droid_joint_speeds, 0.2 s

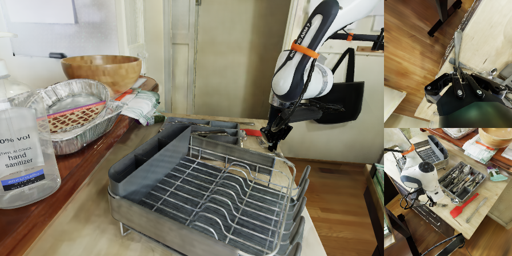R joints -17 22 -9 -143 15 166 2, 402 -225 19, 1 1 -100, 68 73 1, 9. Camera 381 608 451, 35 -84 -43, -92 -40 3

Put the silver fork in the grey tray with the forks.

[-0.02, -0.42, -0.07, -0.07, -0.25, -0.33, -0.22, 1.00]
